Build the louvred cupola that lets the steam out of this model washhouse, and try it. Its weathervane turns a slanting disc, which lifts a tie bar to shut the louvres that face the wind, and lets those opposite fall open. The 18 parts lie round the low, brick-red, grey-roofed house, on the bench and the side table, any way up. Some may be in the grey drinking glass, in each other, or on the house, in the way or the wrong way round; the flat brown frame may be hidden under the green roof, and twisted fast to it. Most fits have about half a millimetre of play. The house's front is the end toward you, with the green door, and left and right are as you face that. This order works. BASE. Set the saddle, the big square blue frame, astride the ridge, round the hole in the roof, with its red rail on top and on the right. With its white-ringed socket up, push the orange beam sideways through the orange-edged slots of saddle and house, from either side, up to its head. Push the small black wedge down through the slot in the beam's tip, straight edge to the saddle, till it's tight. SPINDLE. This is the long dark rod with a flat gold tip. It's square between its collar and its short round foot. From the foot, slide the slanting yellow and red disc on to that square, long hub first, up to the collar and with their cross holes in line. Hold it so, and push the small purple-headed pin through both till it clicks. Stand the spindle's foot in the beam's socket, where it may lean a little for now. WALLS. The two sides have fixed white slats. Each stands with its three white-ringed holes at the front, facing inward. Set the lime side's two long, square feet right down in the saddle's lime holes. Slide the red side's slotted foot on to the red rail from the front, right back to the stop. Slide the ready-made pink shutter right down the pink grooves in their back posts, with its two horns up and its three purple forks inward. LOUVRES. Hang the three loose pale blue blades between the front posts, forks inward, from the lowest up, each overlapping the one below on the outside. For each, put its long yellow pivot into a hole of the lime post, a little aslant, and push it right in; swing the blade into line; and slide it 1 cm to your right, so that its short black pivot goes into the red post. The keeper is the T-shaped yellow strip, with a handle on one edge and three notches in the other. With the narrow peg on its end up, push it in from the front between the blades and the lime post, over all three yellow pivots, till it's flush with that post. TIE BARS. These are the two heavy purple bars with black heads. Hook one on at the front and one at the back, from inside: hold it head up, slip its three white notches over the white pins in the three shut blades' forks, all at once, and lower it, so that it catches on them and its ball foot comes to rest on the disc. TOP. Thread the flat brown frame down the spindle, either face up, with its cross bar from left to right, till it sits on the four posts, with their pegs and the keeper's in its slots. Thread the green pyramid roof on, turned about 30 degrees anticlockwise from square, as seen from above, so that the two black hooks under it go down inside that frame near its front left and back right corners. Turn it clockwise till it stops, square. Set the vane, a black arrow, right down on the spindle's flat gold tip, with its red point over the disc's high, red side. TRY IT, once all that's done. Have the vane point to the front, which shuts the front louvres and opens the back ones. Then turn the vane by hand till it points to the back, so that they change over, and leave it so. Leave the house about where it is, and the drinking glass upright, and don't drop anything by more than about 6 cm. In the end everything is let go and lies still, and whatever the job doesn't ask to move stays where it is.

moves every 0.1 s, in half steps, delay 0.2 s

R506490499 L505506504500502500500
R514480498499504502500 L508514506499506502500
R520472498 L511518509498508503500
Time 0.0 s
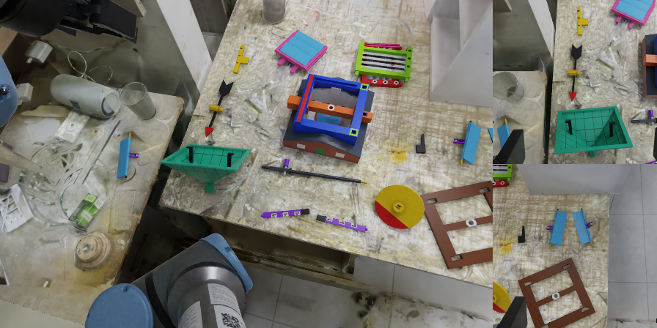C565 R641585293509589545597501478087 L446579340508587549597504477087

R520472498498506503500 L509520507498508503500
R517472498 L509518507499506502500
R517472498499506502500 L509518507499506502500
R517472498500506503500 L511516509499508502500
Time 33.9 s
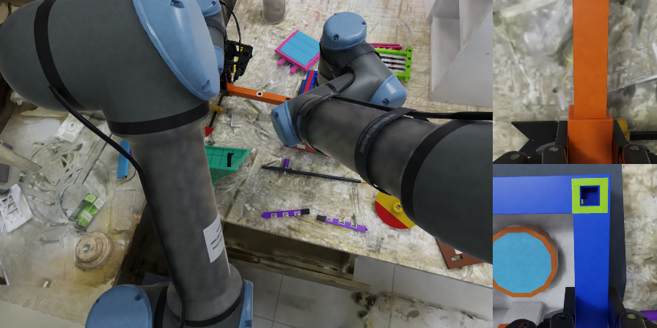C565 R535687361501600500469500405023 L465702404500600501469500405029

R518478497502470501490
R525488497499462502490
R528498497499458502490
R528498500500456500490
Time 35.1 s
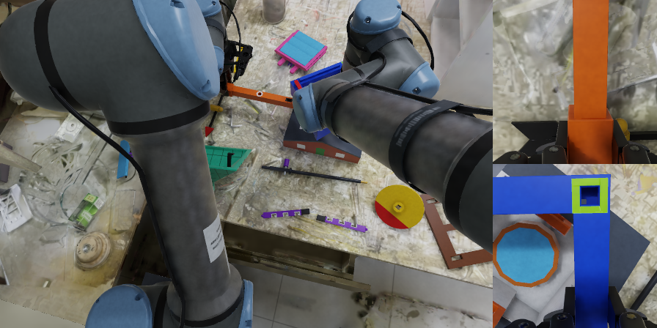C565 R548682362500600500540500408023 L465702404500600501469500405029

R523500516500456500490
R523500519499458502490
R521500519499456502490
R519502521500456500490
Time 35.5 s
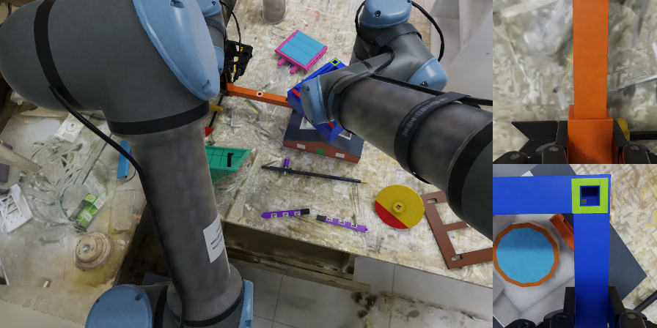C565 R553682365500600499564499423023 L465702404500600501469500405029

R518502522500456500490
R518502522500456500490
R516500525500456500490
R513502526500456500490
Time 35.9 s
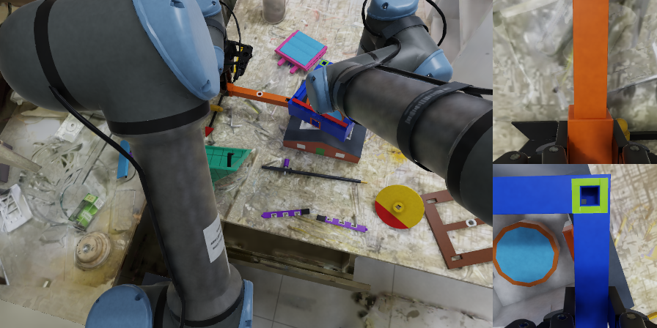C565 R556682369500600500583499445023 L465702404500600501469500405029

R512502527500458500490
R512502527499456502490
R509500527499456502490
R506500528499456502490
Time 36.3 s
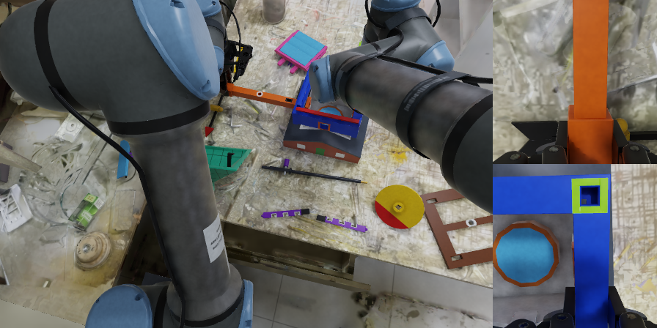C565 R559682374500600500595499470023 L465702404500600501469500405029

R503502528500458500490
R502502530500456500490
R499502530500456500490
R499502530500456500490
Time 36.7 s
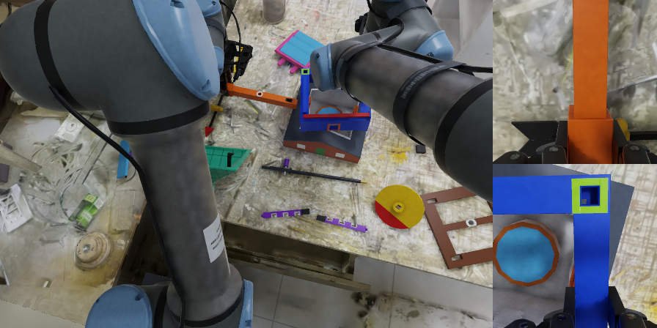C565 R559682379500600499600500498023 L465702404500600501469500405029

R496502527500458500490
R496502527500456500490
R492502527499456502490
R490502528499456502490
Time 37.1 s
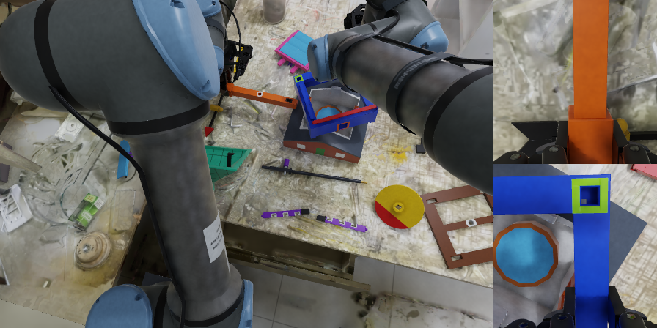C565 R559682384500600500597500526023 L465702404500600501469500405029

R487502526500456500490
R487502526500456500490
R484502523500458500490
R483502522499460502490
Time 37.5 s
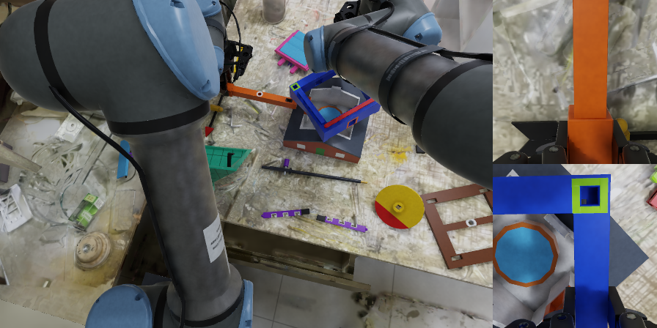C565 R557682389500600500585500552023 L465702404500600501469500405029

R486502514500472500490
R486502512500474500490
R486502512498476499490
R484502513500472500490
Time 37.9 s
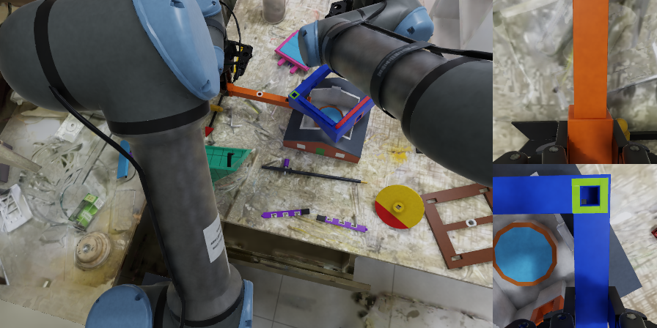C565 R555682392500600500573500568023 L465702404500600501469500405029

R490502510500482500490
R489502507500484500490
R488502506497482500490
R487502507500478500490
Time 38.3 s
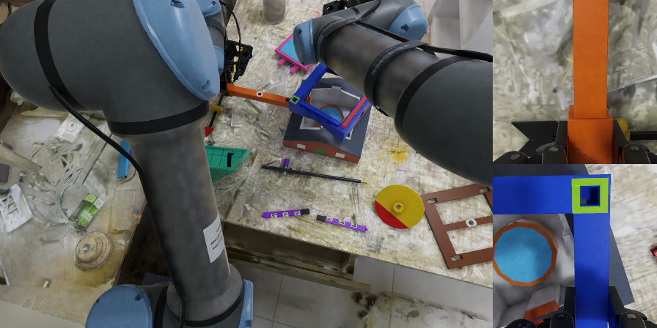C565 R553682394501600500563500578023 L465702404500600501469500405029

R489502507500480500490
R489502507500486500490
R491502505499488502490
R489502504499488502490
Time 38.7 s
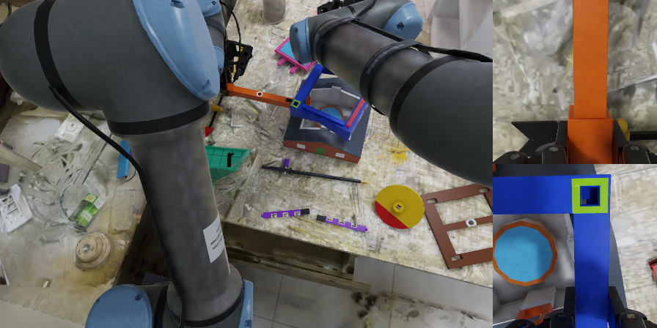C565 R551682395501600499553500585023 L465702404500600501469500405029

R490502503500488500490
R490500503500488500490
R493502502500490500490
R493502502500490500490
